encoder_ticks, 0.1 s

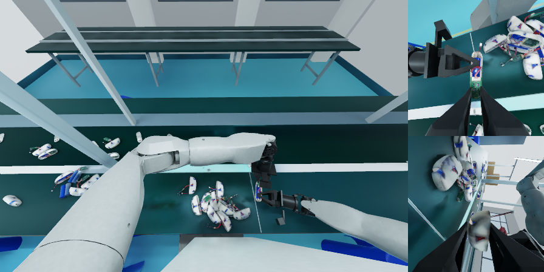R joints -7 -75 67 103 69 17 -42, 292 -216 94, 25 95 -20, 0 20 98, 37. L joints 60 8 -91 -87 -10 -27 82, 348 -214 150, -39 -7 -92, 23 96 -17, 17. Torso joints -250. Base. Head 0 54. Camera 160 59 791, 58 0 -81, 0 -100 0
1967,1197,2810,3225,2836,2246,1566,37,2730,2134,1008,1060,1936,1745,2984,17,-250,0,0,2048,2048,2667

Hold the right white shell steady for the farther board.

1967,1197,2810,3225,2836,2246,1566,0,2727,2134,1008,1061,1926,1744,2975,15,-250,0,0,2048,2048,2668
